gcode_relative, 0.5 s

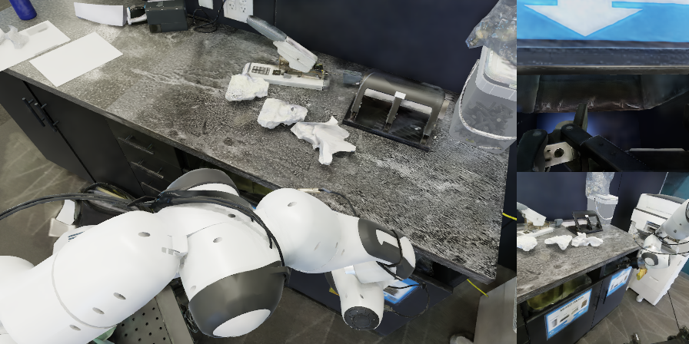R 749 7 -145, 64 53 -56, -63 78 3, 88. Camera 281 -221 758, 27 53 -81, 89 -46 0

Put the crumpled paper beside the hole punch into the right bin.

G91 G1 X-66.1 Y-4.1 Z57.1 A0.8 B7.3 C-1.0 S87.6
